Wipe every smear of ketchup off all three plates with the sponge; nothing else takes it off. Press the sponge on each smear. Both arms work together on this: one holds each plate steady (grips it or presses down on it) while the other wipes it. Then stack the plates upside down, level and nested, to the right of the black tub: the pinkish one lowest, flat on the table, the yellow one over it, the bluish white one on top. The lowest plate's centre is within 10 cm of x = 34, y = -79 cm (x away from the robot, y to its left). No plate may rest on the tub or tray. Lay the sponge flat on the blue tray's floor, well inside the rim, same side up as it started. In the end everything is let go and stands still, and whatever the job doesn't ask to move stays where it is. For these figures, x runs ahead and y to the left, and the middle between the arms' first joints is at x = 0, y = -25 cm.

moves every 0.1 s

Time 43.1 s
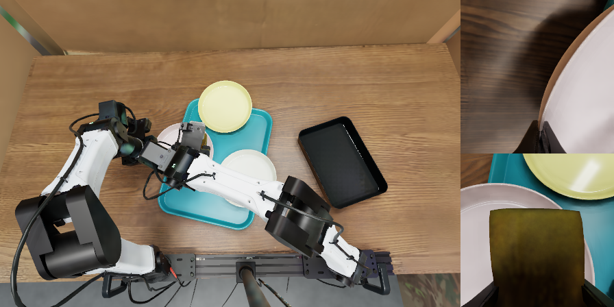C570 R471672317501580560599509486048 L440678314520597515597478514003

R486520497502492507490 L502521494494497500498
R490522496501494504490 L503519492493498500498
R492528495500495501490 L503518491493499500498
R495536494498496499490 L503518491494499500498
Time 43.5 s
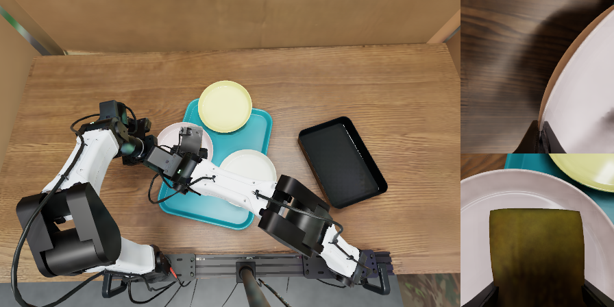C570 R467678318493577563598517490048 L440679314520597515596478516003

R497545493497497497490 L503517491494499501498
R499541492497497497490 L503517491494499501498
R502537492497497496490 L506515492494500499498
R506530493497499496490 L508511493496501497498
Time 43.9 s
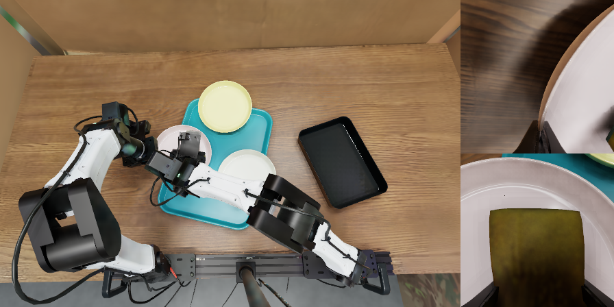C570 R464686318492577563598517491048 L438682313516598512597482519003

R508523495498500496490 L508506495498501497498
R508520495498500497490 L508504496498502497498
R507520494497500497490 L507504496498502498498
R505520492497499497490 L506503497
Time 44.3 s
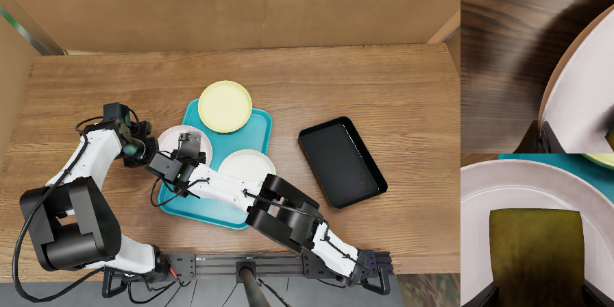C570 R465686318493576564598516491048 L439683313517598512596481519003

R503520490496499498490 L505503497
R501520488496499498490 L504502497
R500520486496499498490 L503502498
R501520490496499498490 L502502498
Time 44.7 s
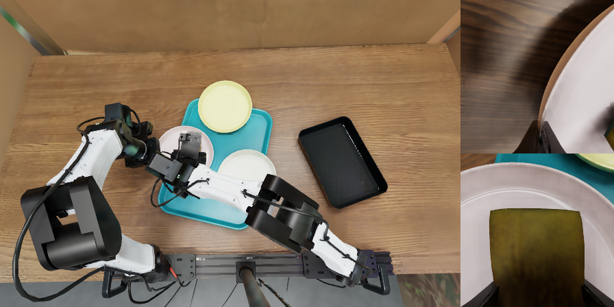C570 R465686318495576565598515491047 L440683313518598511596480519003

R503519493495499499490 L501501498
R504515495495498499490 L501501498
R505511497495498499490
R503496496495498501490
R502482495496498502490
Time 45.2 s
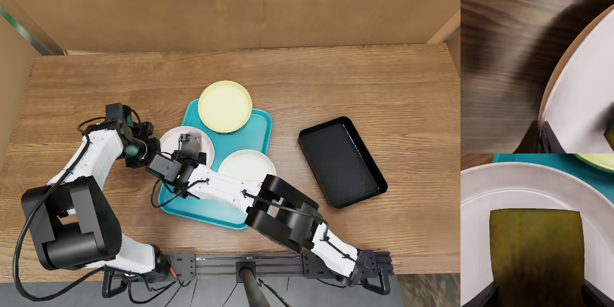C570 R466686318496576565599513491047 L441683313519598511596480517003

R499466496497498505490
R495461498498498507490 L496500501
R497449499499500507490 L493499503501497502498
R500442499500501507490 L491498504502497503498
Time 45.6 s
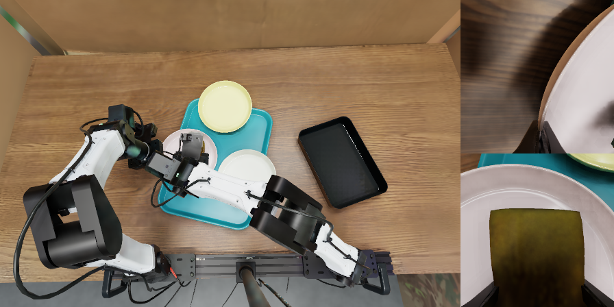C570 R469683315499580560599508491047 L443684311522597508596477515003

R500438500502501508490 L491498504501497503498
R498443501503502509490 L492498503501497503498
R503455501501503505490 L493498503501497503498
R508466500500504502490 L493498503501498503498
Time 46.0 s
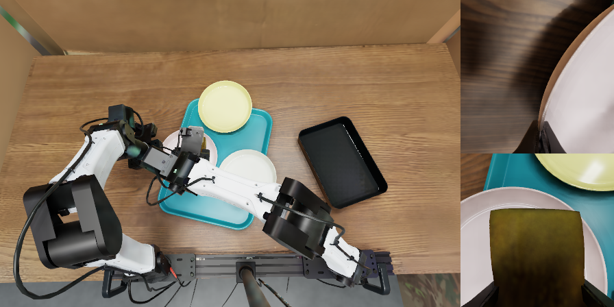C570 R471674314502581559599506490047 L443684311522597508596477515003

R509471500499504501490 L494498503501498502498
R507473502500504501490 L494498503501498502498
R503475504501504503490 L494498503
R503479503501504503490 L494498503
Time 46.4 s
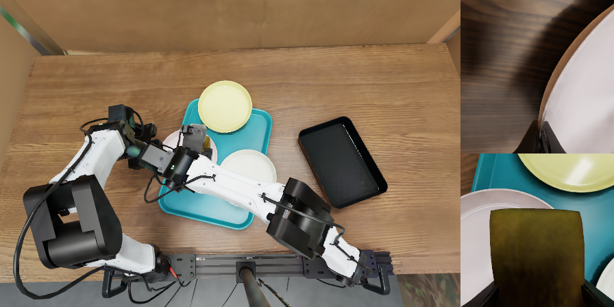C570 R474670313507582557599501487047 L443684311522597508596477516003

R505484501500503501490 L495498502
R506485501500503500490 L495498502
R505487501500503499490 L495498502
R503489502501503501490 L495498502
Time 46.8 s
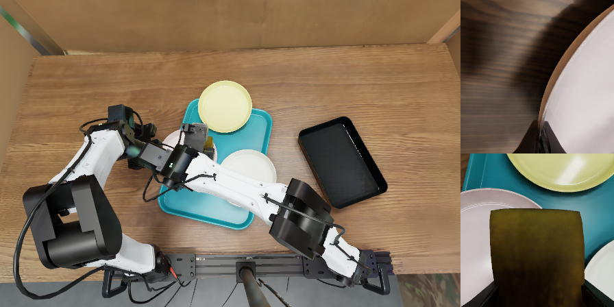C570 R476668312510583555599497485047 L443684311522597509596477517003

R500492504502503502490 L496498502
R500496503 L497498502
R500496503 L497498502
R500496503 L497498502
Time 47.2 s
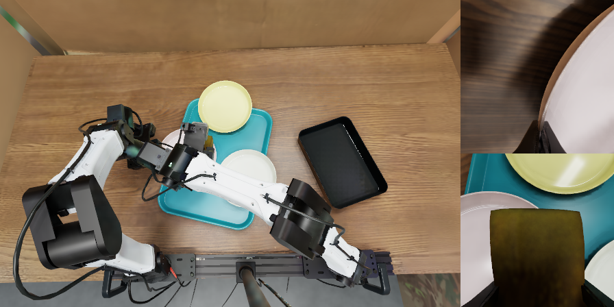C570 R476667313510583556599498484047 L442684312521597509596478517003

R500497503 L498499502
R500497503 L499499502
R500497502 L499499502
R500498502
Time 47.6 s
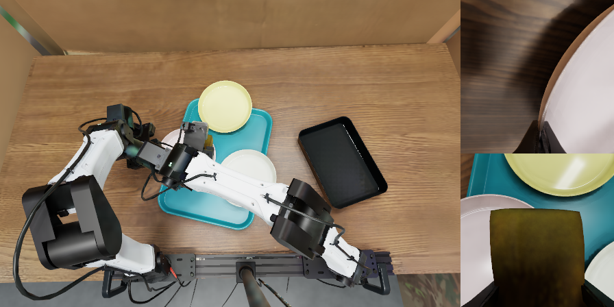C570 R476666313510582556599499483047 L442684312520597509596478517003

hold
hold
hold
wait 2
L497488505503500500498
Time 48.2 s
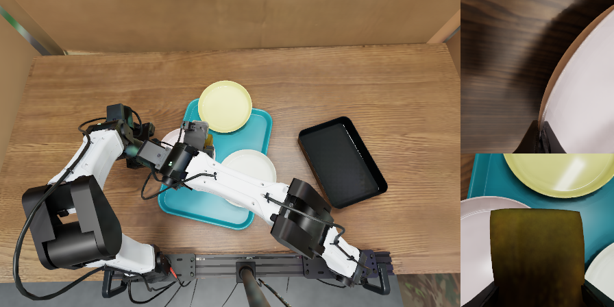C570 R476666313510582556598500483047 L441683312519598509596479517003

L494476509505500500498
L490468508506500499498
L492463505507502496498
L485473500505503493498
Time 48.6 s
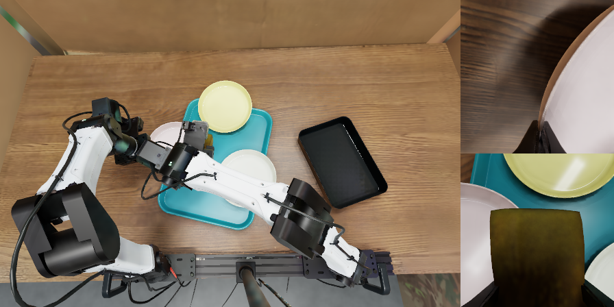C570 R476666313510582556598500483047 L433676314514598513597484520003

L478483498504504492498
L479491498503505491498
L481494498503507490498
L481497499503507489498
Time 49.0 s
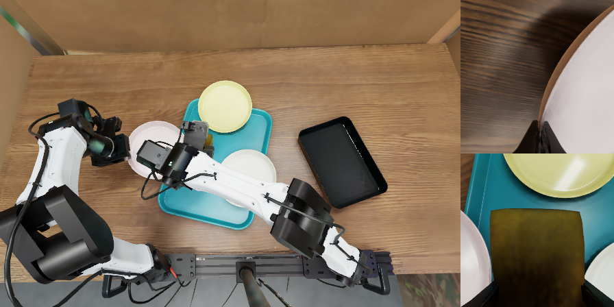C570 R476666313510582556598500483047 L419672311513598514596484522003

L478498499503507489498
L490498502504507490498
R503512502499499499490 L495498504505507490498
R505523504498498497490 L498498504504506489498
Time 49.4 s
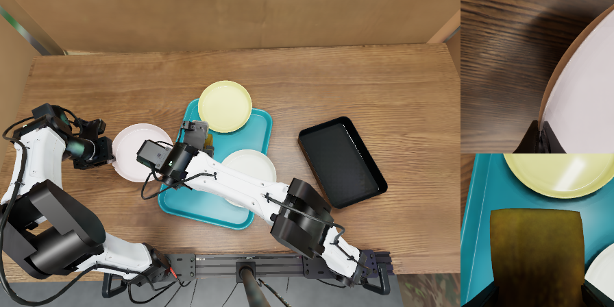C570 R476666314510582557598500483047 L409671309514598514597483520003

R508537510497498497490 L505503503503505489498
R511548512496498496490 L515509502501505490498
R511544509496498495490 L523510503501505490498
R510543504495497495490 L524510502500504489498
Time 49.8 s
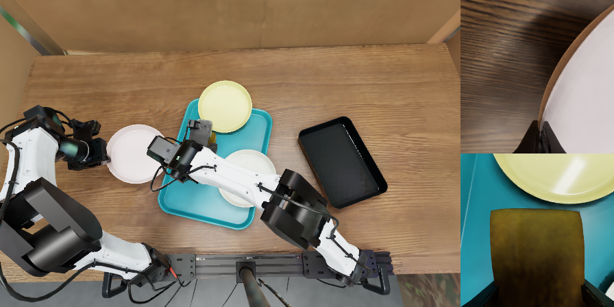C570 R477677320511582557598500482047 L407672309514598514597483519003

R506543502496497497490 L523510501500504489498
R506541498496497497490 L522510501500504489498
R508540495496498496490 L522509501500503489498
R507530493496498497490 L522509501500503490498
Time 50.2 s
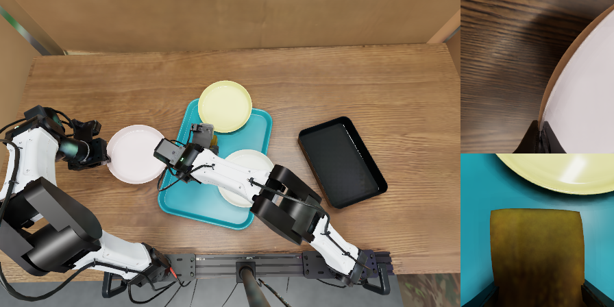C570 R478686321511582556598499482047 L407672309514598514597483519003

R506521493497498498490 L522509501501503490498
R503508496498499499527 L521508501501503490498
R500500499499500500527 L517505502501503492498
R500500499499500500521 L512501503502502494498
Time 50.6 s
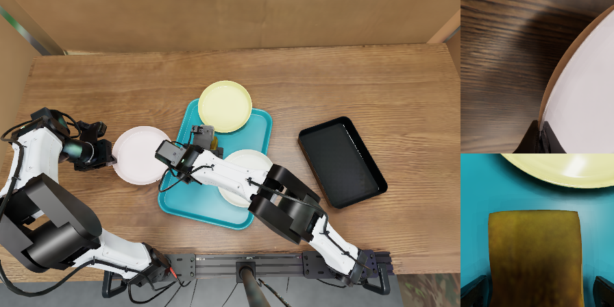C570 R478688321511582556598499483073 L411674309521597513596477517003

L507499502501501496498
R495488493500498502500 L504500501
R491476486501497503500
R491475487501498503500
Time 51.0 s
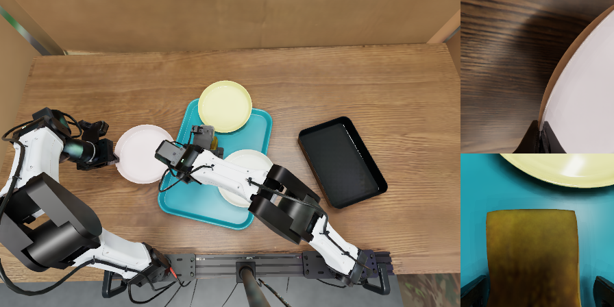C570 R479688320512582555598497483073 L412674310524596514595474516003

R492461484502498504500 L506495503503500499498
R492447482503498506500 L513490507506500498498
R492442484504498508500 L516488508507500498498
R502444492504497508500 L524484514510500496498
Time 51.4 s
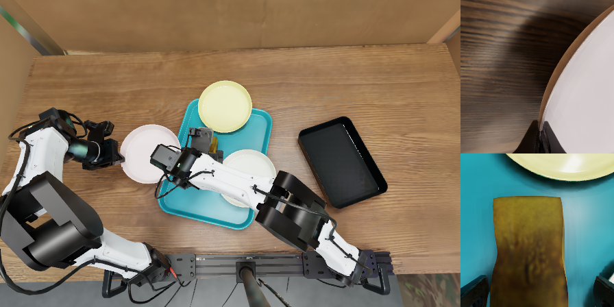C570 R478679316511582555599497485073 L417675311528595515595470513003

R516454497503495505500 L531481518512499494498
R530464498500493501500 L538480521513499492498
R525478498499494499500 L527482515510498494498
R525478501499493500500 L528482514510498493498
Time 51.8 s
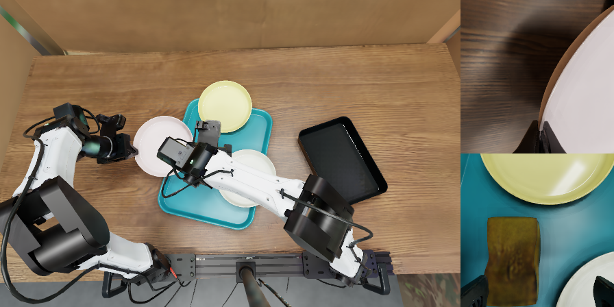C570 R485670316509581557599498488073 L427673316535591523592462507003

R526476501500491501500 L531482516511498492498
R531470501500489501500 L539481519513498490498
R525471501500490501500 L531481515510498491498
R524472500500489501500 L531480514510498491498
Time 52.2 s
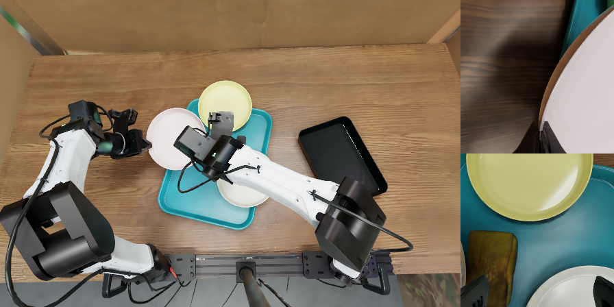C570 R494662319506581559600498494073 L438671321543585531589455502003

R525475499500488500500 L533480517511498490498
R531474500499487500500 L540479518512499489498
R524477500500489500500 L532480512509498490498
R523476499500488501500 L532480512508498490498
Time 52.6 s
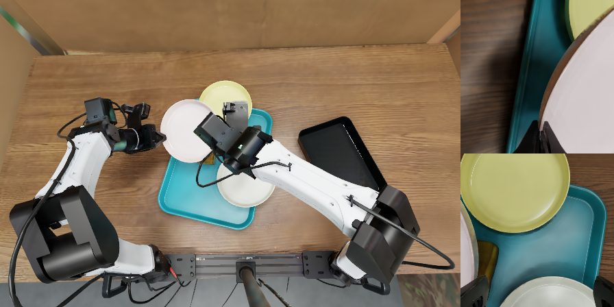C570 R503655322502580560600497501073 L449669326550577539585447495003

R524478498500487500500 L534480515510498489498
R529476498499487500500 L540479517511499488498
R522478498500489501500 L531480510507498490498
R522479496499488500500 L531483510506498489498
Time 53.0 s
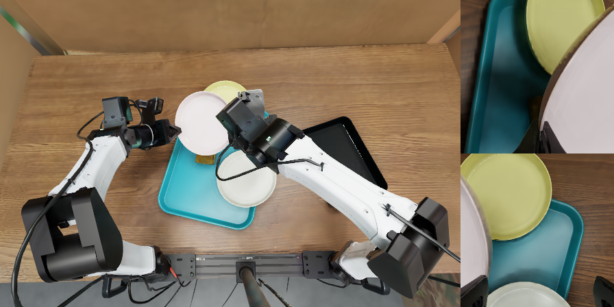C570 R512648325498580561600496508073 L460667331557568545580441488003

R525482494498487499500 L533485514507498489498
R532480495497486498500 L539487515507499488498
R524483493498488499500 L530490509503498489498
R518478495500487501500 L528492509502498489498
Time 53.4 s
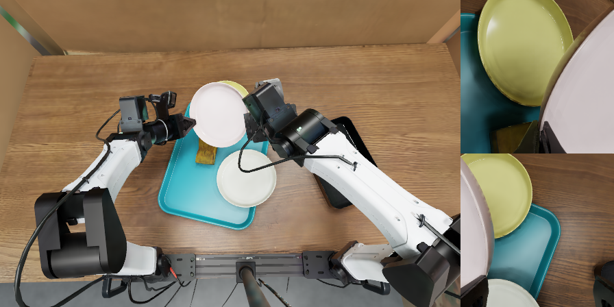C570 R522642327496580559599494514073 L472664336564557551574436480003

R516473498501487502500 L529494512503498489498
R519466501503486503500 L536494515504499488498
R512464501505488504500 L529497510501499490498
R513461501505486504500 L527498510500498490498
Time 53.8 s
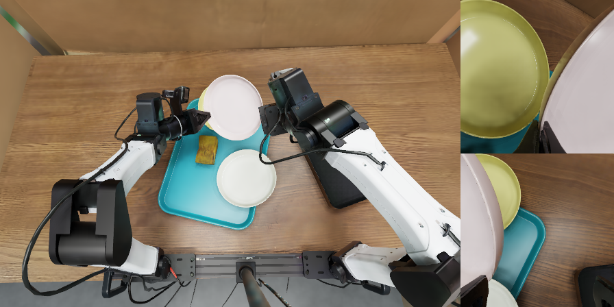C570 R530636329493580559598493521073 L483662341570546555567431472003

R517462500504486503500 L528495514503497490498
R523460502504485503500 L533495517505498490498
R515464499504486503500 L525499513501497492498
R513467500504485503500 L522496516502496492498
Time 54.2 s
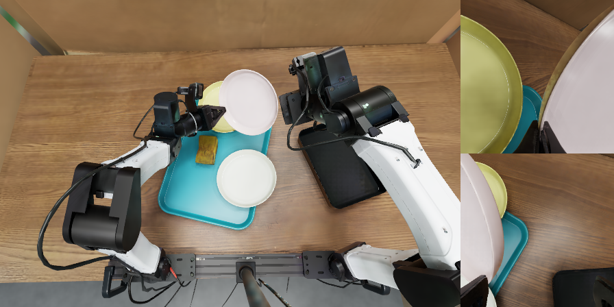C570 R539628332489580559596493527073 L494660345576534555559427465003

R514470501503484503500 L523487523506495492498
R519471504502484502500 L528481527508496491498
R512476503502485502500 L522481525506496492498
R509479504502484502500 L523477529508495491498
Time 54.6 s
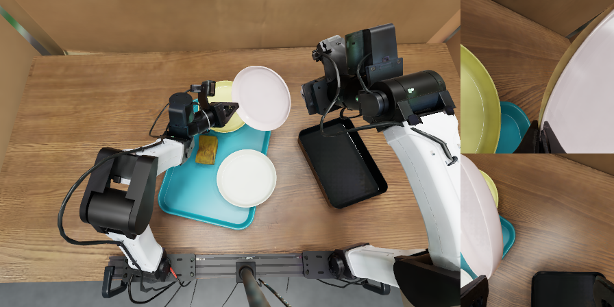C570 R548620334486579560594492533073 L503660348579526556553426460003

R511481504501484502500 L527475531510495490498
R516476506502484502500 L534476532511496489498
R509478505503485503500 L526481526508496491498
R501485506504485503500 L524483526507495491498
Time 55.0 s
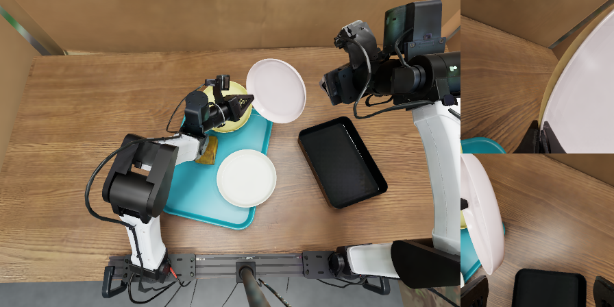C570 R557614337482580558591491540073 L514657353582513556545426451003

R495492505503485503500 L522482526507494490498
R495496504502486503500 L523482525507495490498
R495496504501487503500 L519485522506495491498
R494495502502489503500 L514484521505495492498
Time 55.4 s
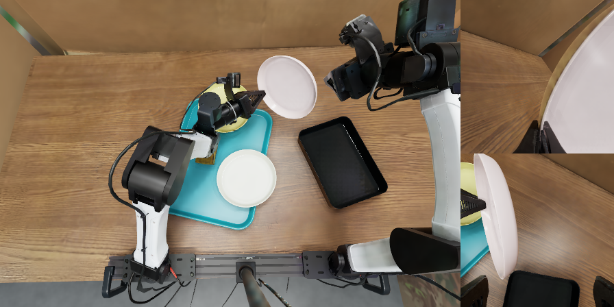C570 R560613340477579556587491549073 L524657357583504555539426446003

R493494502502490503500 L510483521505494493498
R492494500502492503500 L506481518505494494498
R491497501502492503470 L505482517505495495498
R491500501501493503471 L504483516504495495498
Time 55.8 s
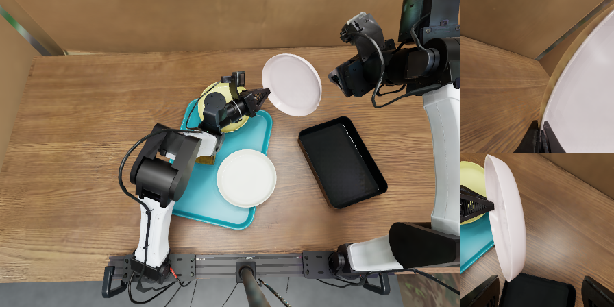C570 R560613341475579556585490552051 L527658359583501556538426445003

R491501502501494503486 L505485516504495495498
R491502503501494503500 L506485515504495494498
R491501503502494503500 L506485515504495494498
R491500503502494503500 L504485514504495495498
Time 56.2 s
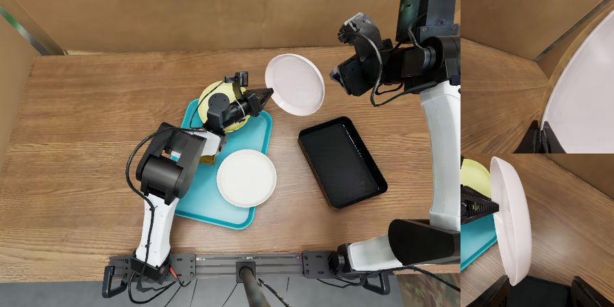C570 R560614342475579555584490553044 L530659359583499555536425444003

R491500501502495504500 L501484514504495496498
R491501500501495504500 L499482514504495496498
R492501499501496504500 L498481514504495496498
R492501498500496504500 L498482513504495496498
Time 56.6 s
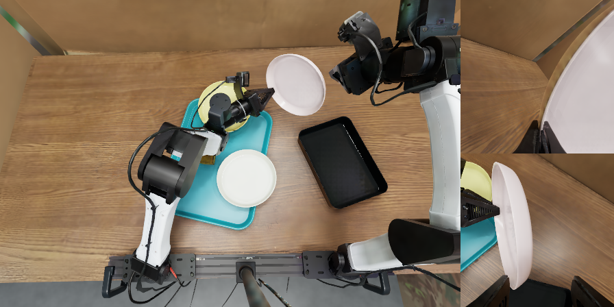C570 R560614343474578556583489554044 L530659360583498555536425444003

R492502498500496504500 L498482513504495496498
R493503497499496503500 L497483513504495496498
R495502497499497502500 L497486510502496497498
R497500498 L498492506501497498498
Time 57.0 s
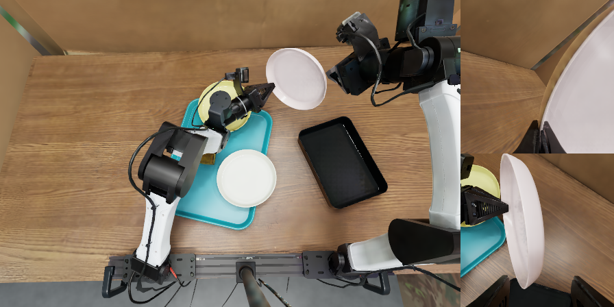C570 R558614343470578555582492557044 L530655362581494558536426443003

R499501498 L498496504
L499497502
L500498501
hold
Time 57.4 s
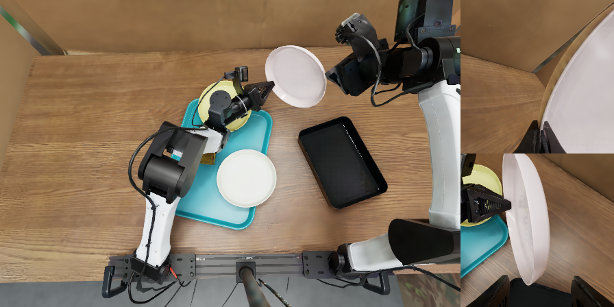C570 R558615343469578555582492557044 L530654363581494559536426443003

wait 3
R498502502
R496504505501499499500
R492512512
R489519519502499498500
R486527522
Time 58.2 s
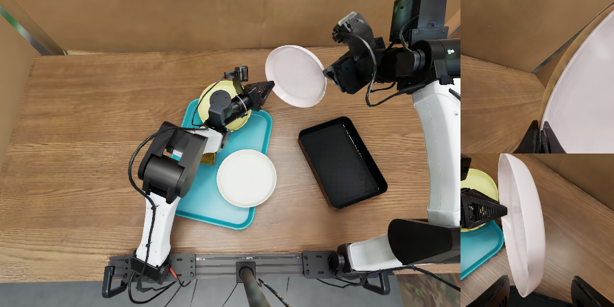C570 R556617346469576557581490558044 L530654363581494559536426443003

R486532521
R488532520497501499500
R491527517497502499500
R493521514
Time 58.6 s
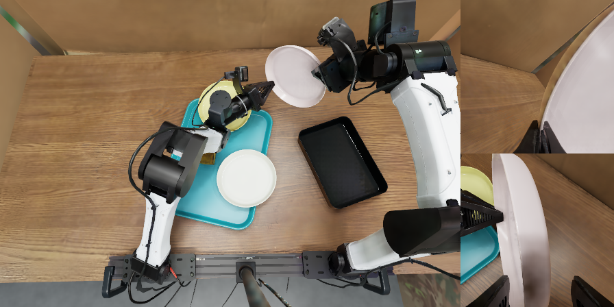C570 R553624351469577556580489559044 L530654363581494559536426443003

R494518512
R495517511
R494516510
R494516509
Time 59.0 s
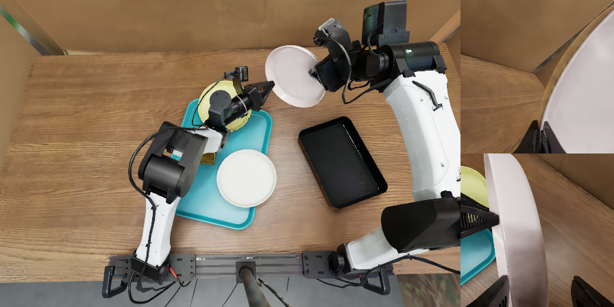C570 R553627354469577556580489559044 L530654363581494559536426443003

R494515509
R496515509
R497514509
R497513507
